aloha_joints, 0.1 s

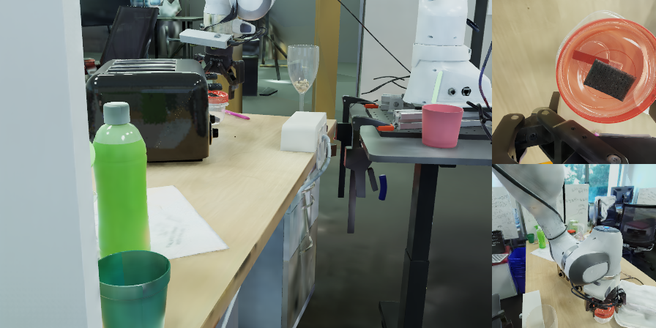R joints -7 29 -2 -128 -6 161 110, 550 -86 70, 7 -4 -100, 91 -42 8, 86. Camera 355 1415 344, 7 -95 -29, -100 -8 0
[-0.130, 0.511, -0.029, -2.241, -0.097, 2.817, 1.914, 0.97]

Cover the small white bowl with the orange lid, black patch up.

[-0.130, 0.511, -0.029, -2.240, -0.097, 2.817, 1.914, 1.00]
